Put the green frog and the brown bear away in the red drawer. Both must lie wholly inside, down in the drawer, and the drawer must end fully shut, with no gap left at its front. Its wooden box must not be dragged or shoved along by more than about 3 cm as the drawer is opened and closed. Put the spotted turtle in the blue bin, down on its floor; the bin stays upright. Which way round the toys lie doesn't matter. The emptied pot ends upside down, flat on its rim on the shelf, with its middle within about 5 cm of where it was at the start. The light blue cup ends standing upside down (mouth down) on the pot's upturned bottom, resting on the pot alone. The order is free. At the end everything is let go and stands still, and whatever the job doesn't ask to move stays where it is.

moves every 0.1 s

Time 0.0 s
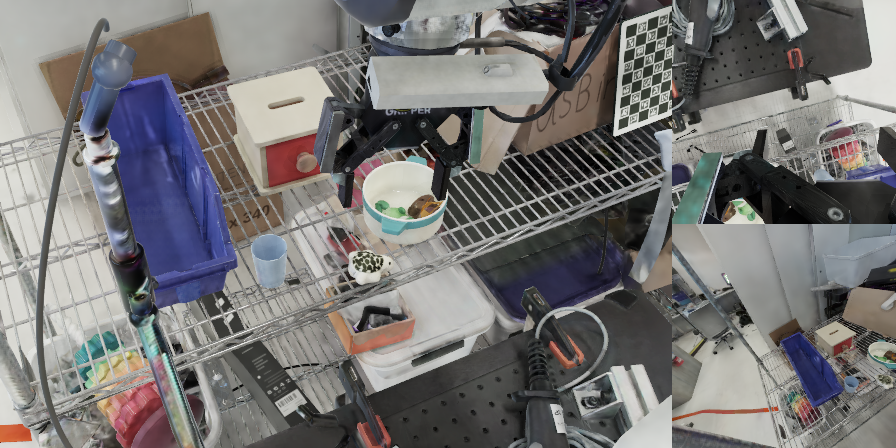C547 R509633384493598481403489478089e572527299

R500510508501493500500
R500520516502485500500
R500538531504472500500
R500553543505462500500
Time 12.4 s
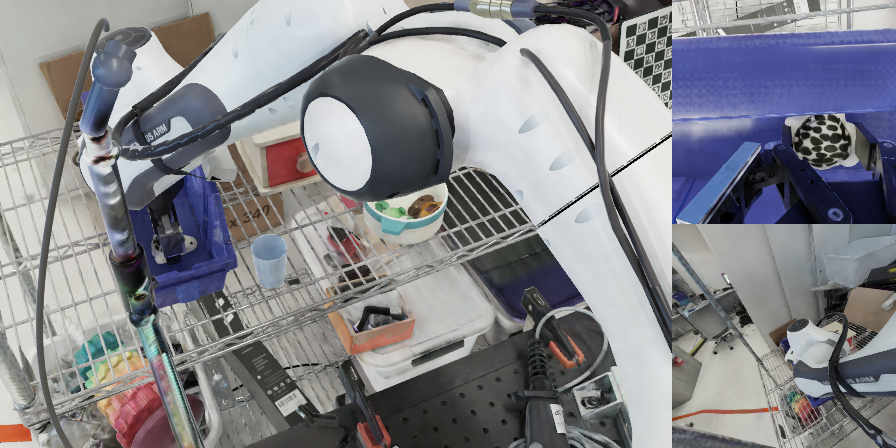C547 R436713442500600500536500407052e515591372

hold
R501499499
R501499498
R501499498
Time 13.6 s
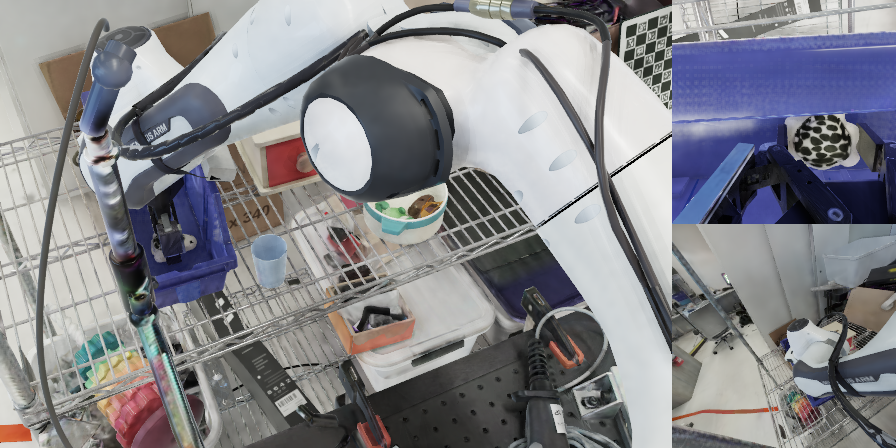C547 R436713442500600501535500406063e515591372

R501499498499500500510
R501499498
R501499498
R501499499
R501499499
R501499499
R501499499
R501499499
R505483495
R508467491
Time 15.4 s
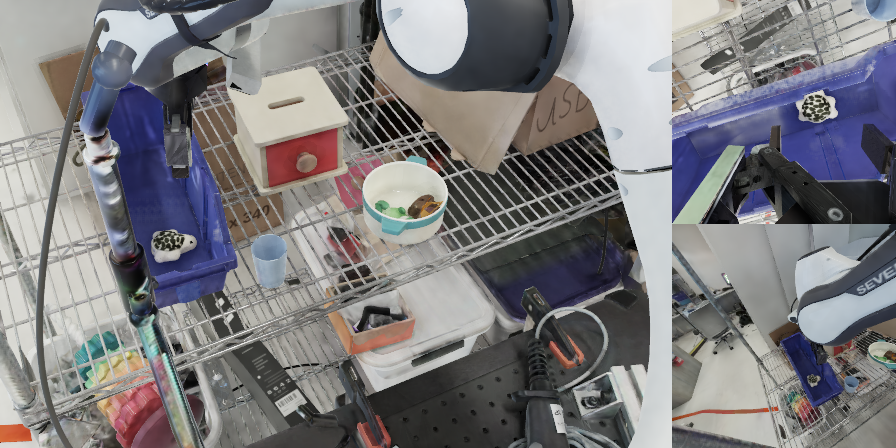C547 R447673449489599502503502400069e529562367

R570490529501549517492
R569502527503548516492
R560513523507549515494
R552519520509549514500
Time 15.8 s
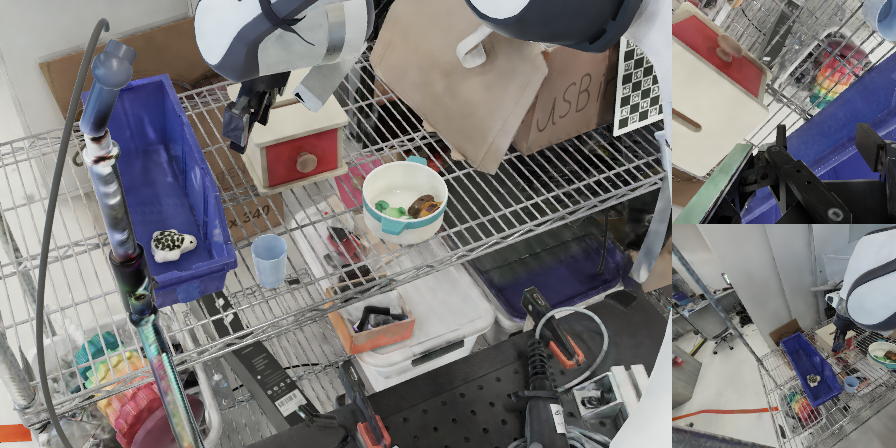C547 R468674459477596514455502411060e539554365

R545523518511549513500
R543525519512548512500
R538523519511542511500
R532522520510537510500
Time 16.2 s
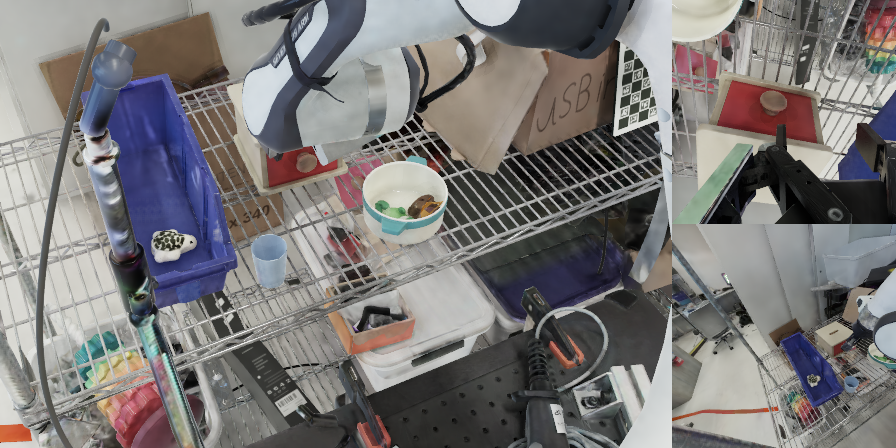C547 R482682463477591534419502441060e538553364

R523519520508528507500
R517517520507521505500
R507511517505513503500
R501505515504507502500
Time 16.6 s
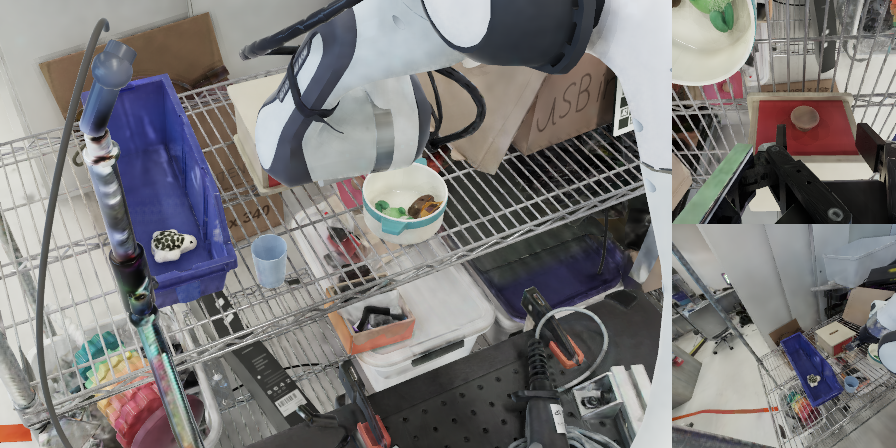C547 R488687465481588542409500459060e534556365

R498502513504504501500
R497500512503503501500
R497500512503502500500
R497501511503502500500
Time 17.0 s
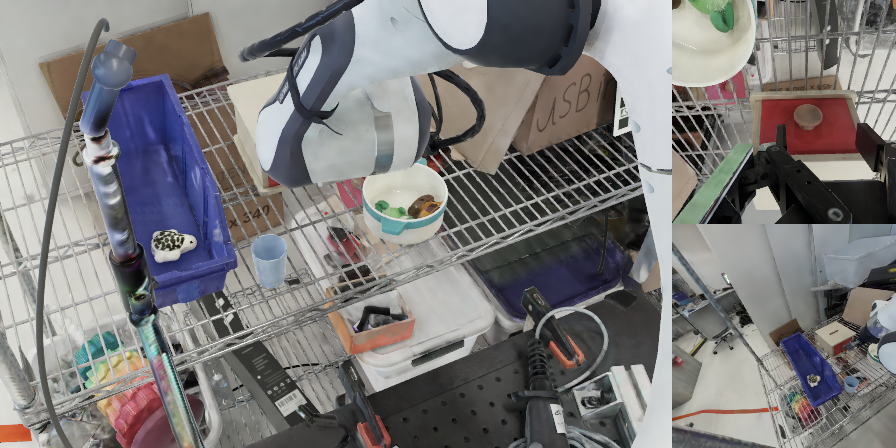C547 R488687466481588543408499461060e534556365

R496501510
R495502509
R496502507
R498502505
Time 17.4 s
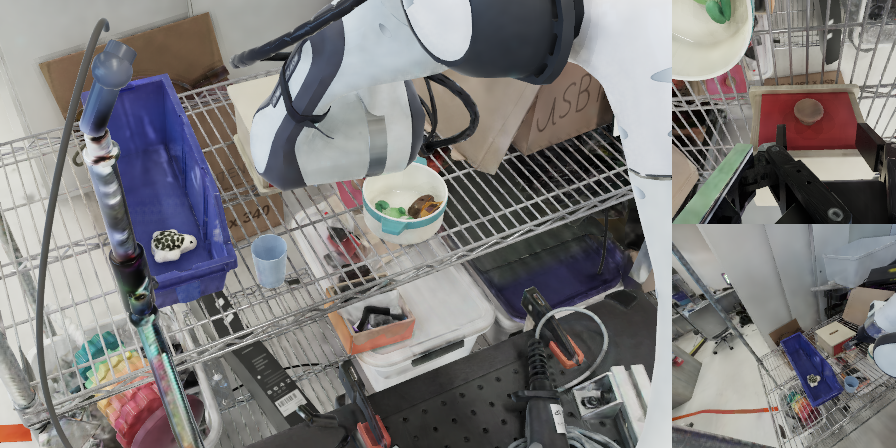C547 R487687468481587546408500462060e532557365

R500501503
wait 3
R501499498
R501499498
R501499498
R501499498
R501499498
R501499498
R501499498
R499509504
R497520509
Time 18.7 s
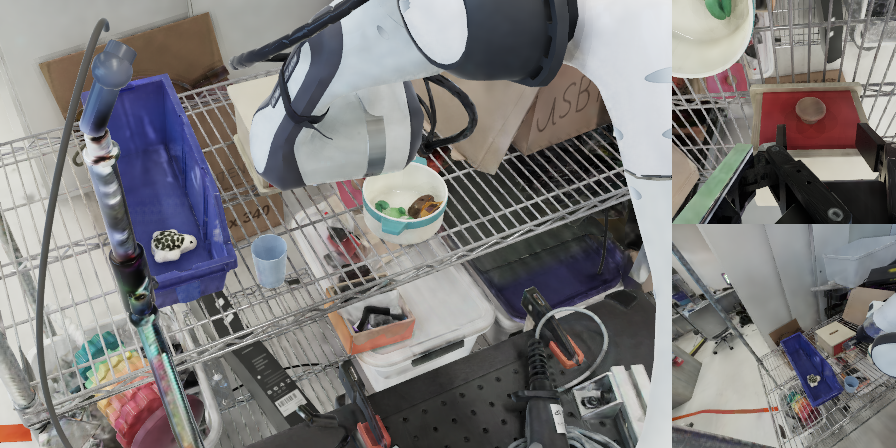C547 R487687469481587546408501462060e532558365

R495531515
R491540521500499500500
R490540524
R489536524
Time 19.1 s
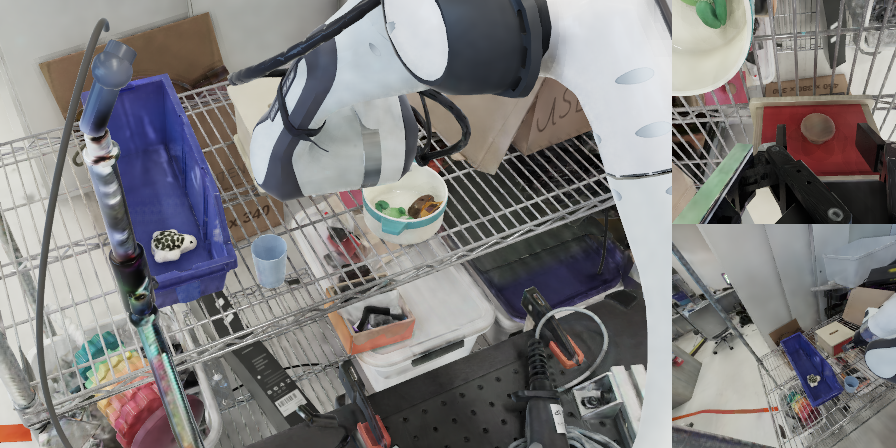C547 R487697472482588545407501462060e530565370

R490525519
R491515515
R493507510
R494503508
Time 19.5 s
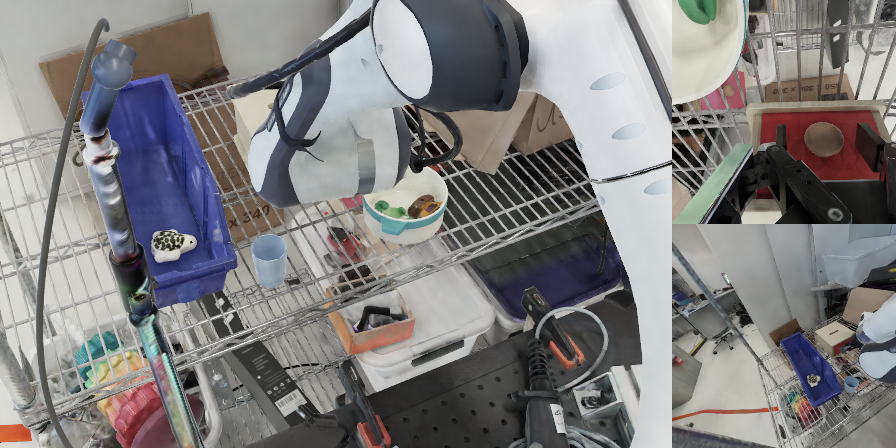C547 R486701474482587545407501462060e529570372

R495502506
R495503505
R497504504
R498504502
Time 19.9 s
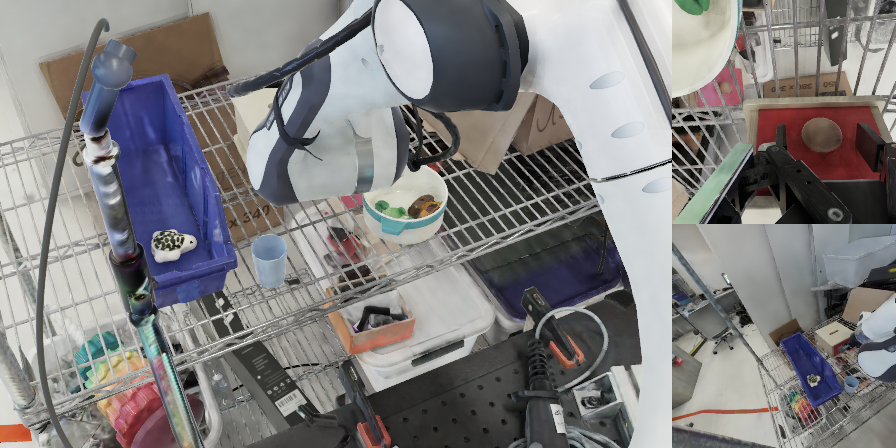C547 R485701475481587546408500462060e529571373

R499503501
R500501501
hold
hold
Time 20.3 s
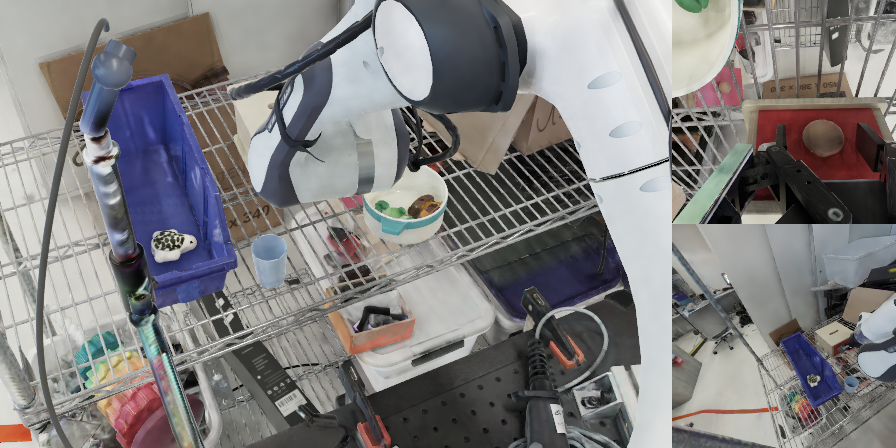C547 R485702476481587546408500461060e529572374

hold
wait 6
R500499499500499500460
R500499499500499500460
R500499499500499500460
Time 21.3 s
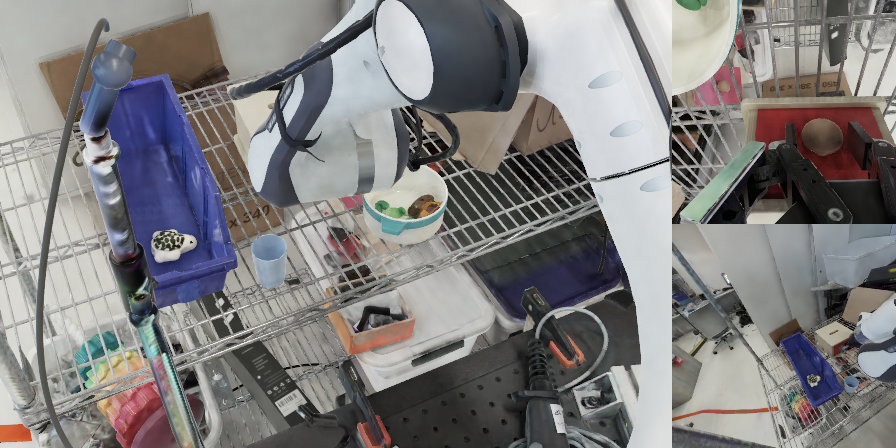C547 R485702476481587546408500461047e529572374

R501499499500500500460
R501499499500500500463
R501499499500500500468
R501499499500500500468
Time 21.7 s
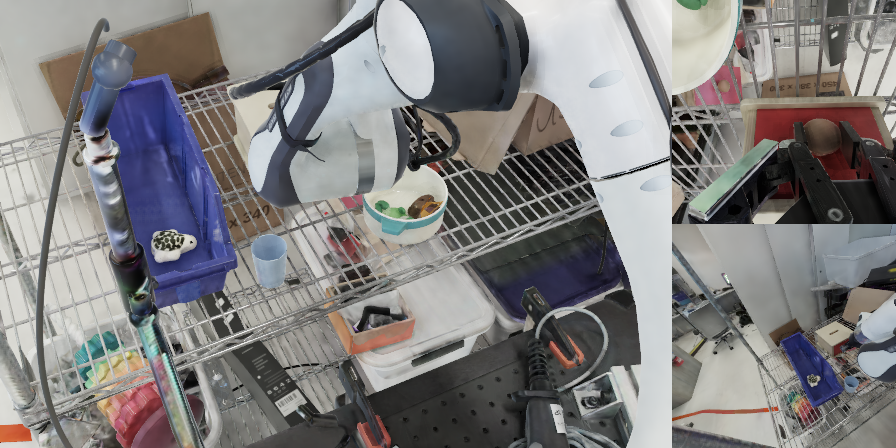C547 R485702476481587546408500461033e529572374

R501499499500500500468
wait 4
R505501488
R510503477
R515502465
R519502457
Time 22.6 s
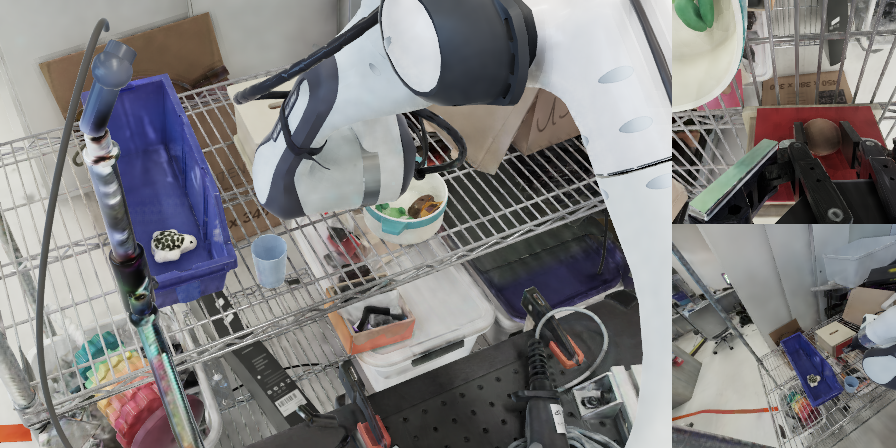C547 R487702472480586547408501461033e530570373

R521501452
R522500450
R519500456
R517500462
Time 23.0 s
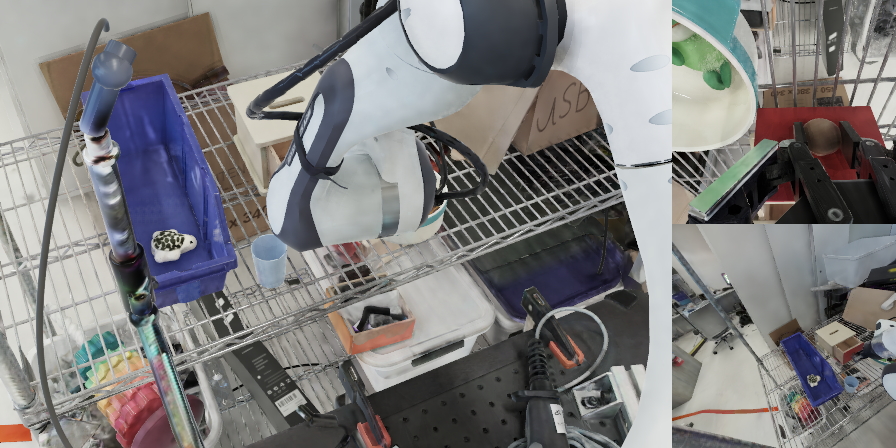C547 R491702460480586547408501461033e533565371

R512499474
R508499484
R504499492
R502499496
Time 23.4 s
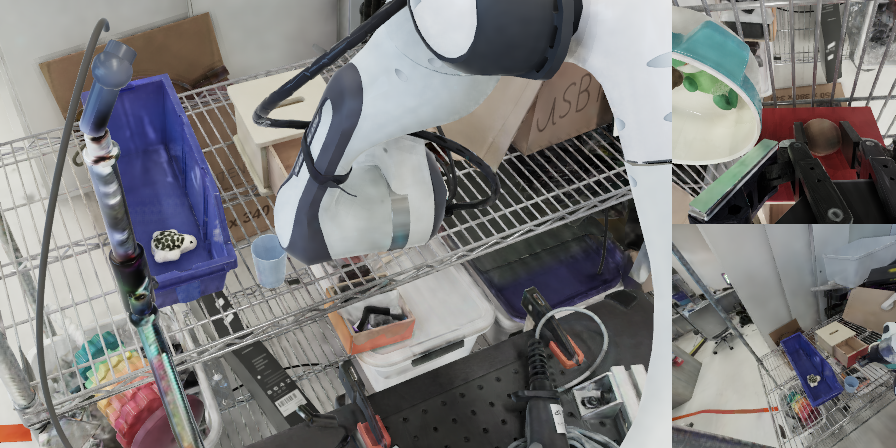C547 R494702455481586546408501461033e534562370

R501500498
hold
hold
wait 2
R500500500499500500522
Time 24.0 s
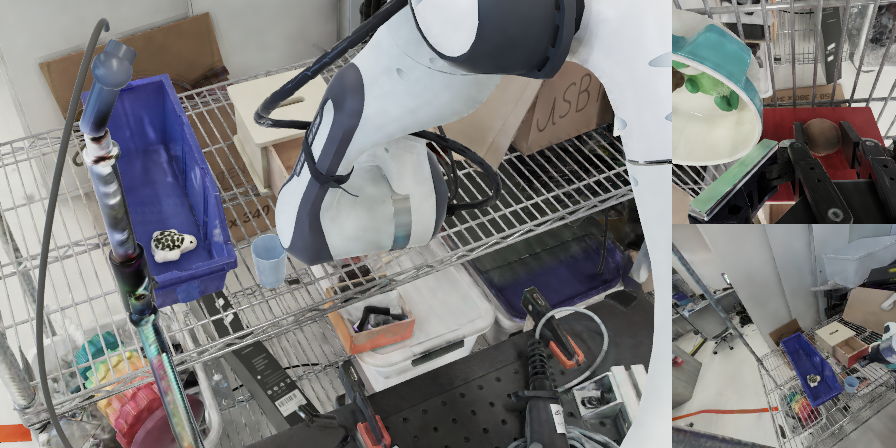C547 R494702455481587546408501460033e534562370

R500500500499500500522
R500500500499500500522
R500500500500501500514
R500501500500501500505
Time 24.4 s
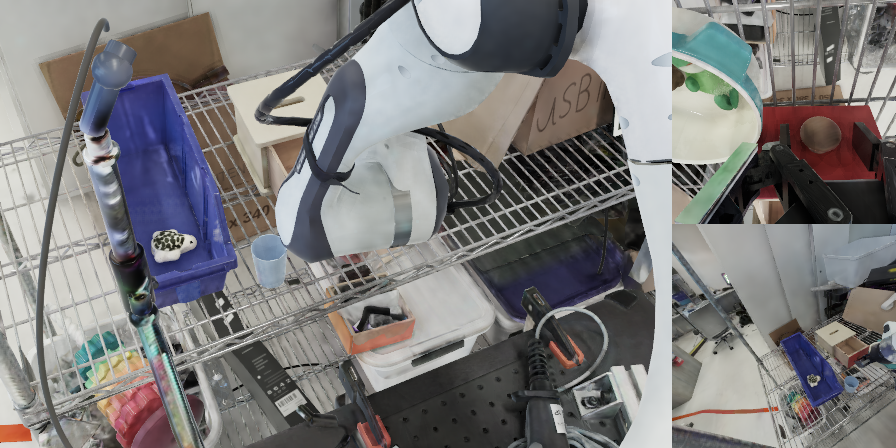C547 R494701455481587545408501460055e534562370

hold
hold
hold
hold
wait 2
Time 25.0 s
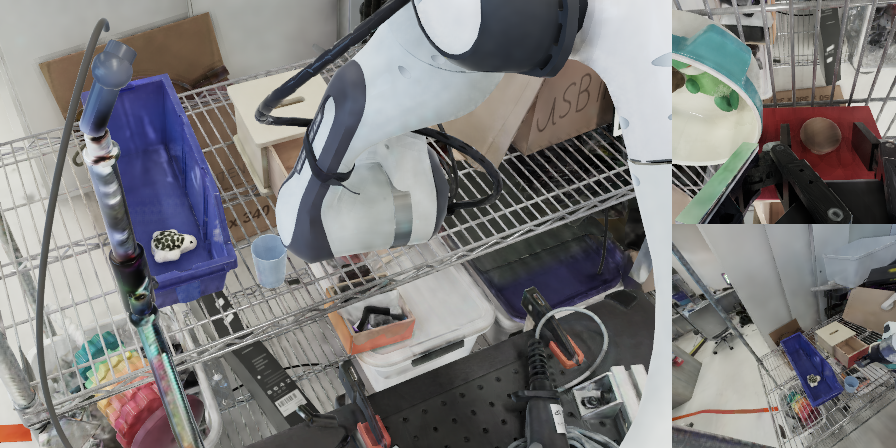C547 R494702455481587545408500460055e534562370

hold
R503488494
R507475488
R521459492492496498500
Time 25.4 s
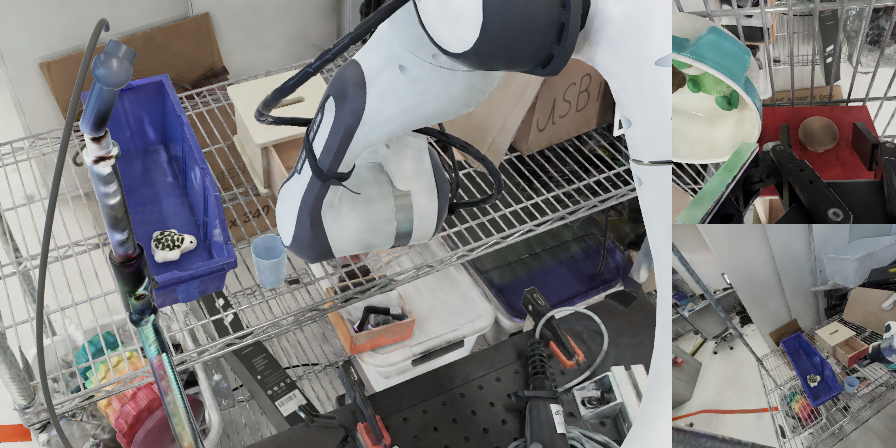C547 R494700453481587545408500460055e536559369

R535446498483491497500
R552449513473486494500
R566456527468481493500
R560479532471481493500
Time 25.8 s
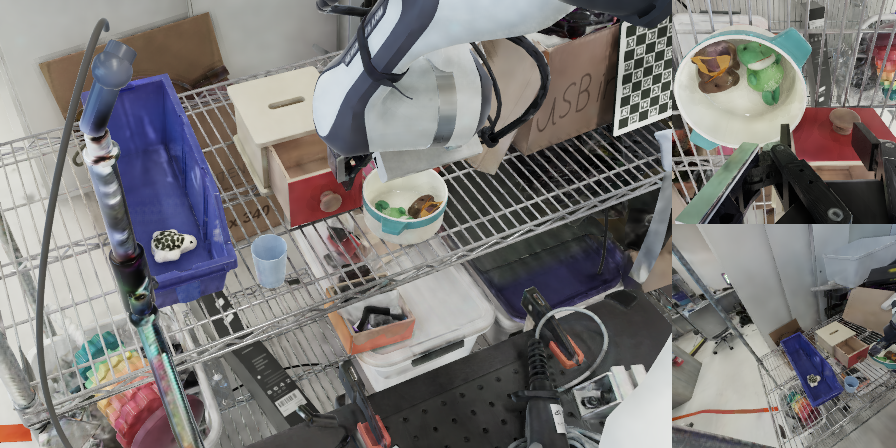C547 R509688455484597517412494452055e550549365

R546503533476483495500
R520524525485487497473
R500537519492491500473
R491534514497494501476
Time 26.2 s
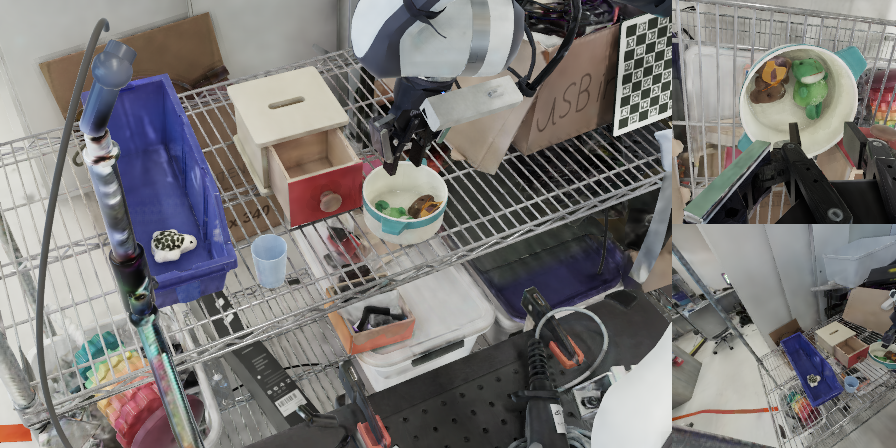C547 R519690459487599499417488446036e556552370

R491524511499495501486
R494511512501496501500
R496503513502497501500
R497501512502497501500
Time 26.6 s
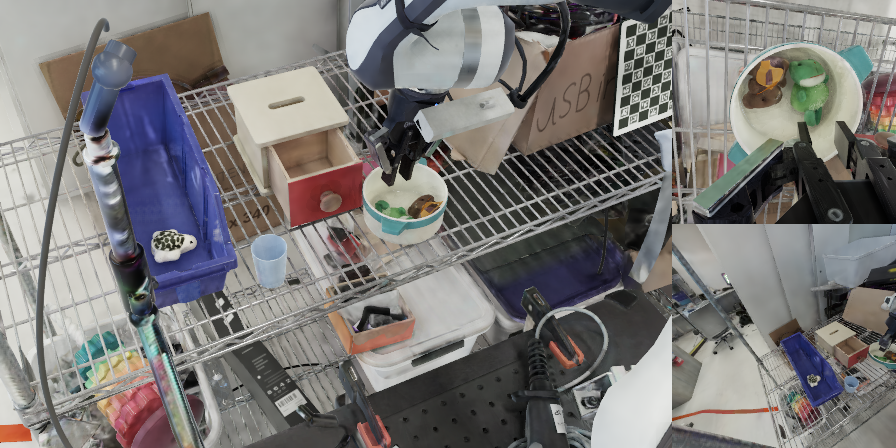C547 R518694459487599497417487445027e555556373

R498501511502497501500
R498503509501497501500
R499504506
R500504504
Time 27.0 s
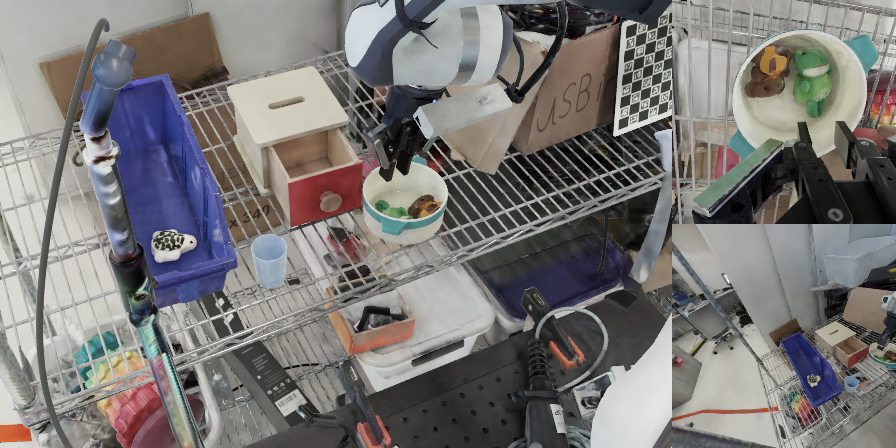C547 R517694462486599498419487443027e555557374

R501502502
hold
hold
R499498498
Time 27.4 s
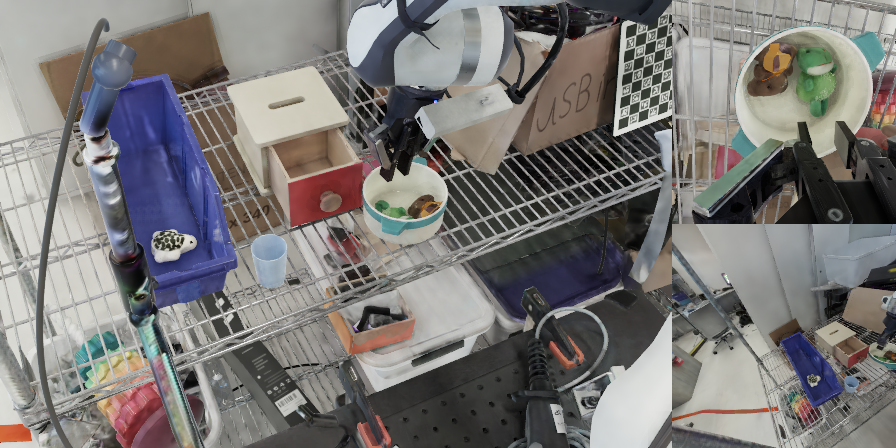C547 R517694463486599498419487442027e556558375

R500498498
R500499498
R501499498
R501499498
R501499498
R501499498
R499511498
R498523498
R496535498500499499500
